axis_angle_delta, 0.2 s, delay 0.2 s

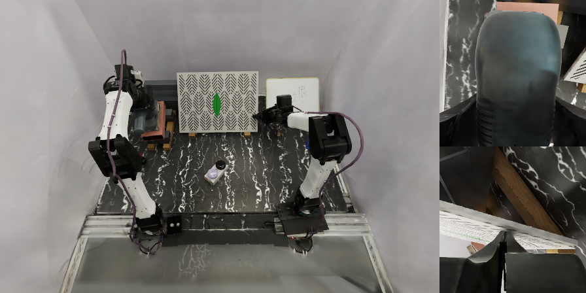R 480 -206 84, 71 31 -63, -61 -19 -77, 0. L 488 336 212, 60 7 -79, 7 -100 -4, 69. Camera -150 46 852, 52 -4 -86, -11 -99 -2

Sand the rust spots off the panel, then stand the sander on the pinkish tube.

right position: 1.2 -0.2 -0.3; rotation: -0.47 -0.59 -0.66 2.3
left position: -0.7 -1.1 -1.2; rotation: -0.51 0.36 -0.78 4.5; gripper: 2.8
